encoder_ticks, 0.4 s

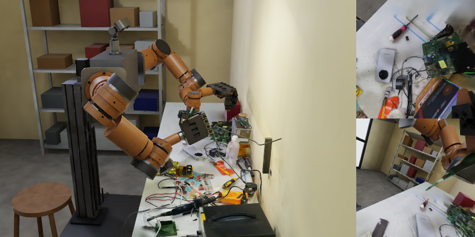R joints 137 -94 -16 56 -60 -85 24, 320 63 298, -38 92 -2, -88 -36 31, 18, tips -97 -80 143, -90 -105 141, -59 -110 134, -37 -90 43, -19 -109 35. L joints -134 -88 -36 70 -131 122 -83, 528 345 257, 12 0 -99, 10 100 1, 62, tips -95 72 151, -111 136 155, -87 153 152, -37 90 42, -18 109 35. Camera 435 -1776 951, -10 93 -34, 99 11 0
3609,977,1862,2688,1360,1080,2322,18,-97,-80,143,-90,-105,141,-59,-110,134,-37,-90,43,-19,-109,35,521,1043,1641,2841,555,3435,1102,62,-95,72,151,-111,136,155,-87,153,152,-37,90,42,-18,109,35

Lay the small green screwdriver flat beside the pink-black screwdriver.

3593,963,1903,2731,1405,1110,2283,16,-96,-81,142,-91,-105,141,-59,-110,134,-37,-90,43,-19,-109,35,521,1043,1641,2841,555,3435,1102,61,-95,72,151,-111,136,155,-87,154,152,-37,91,42,-19,109,34
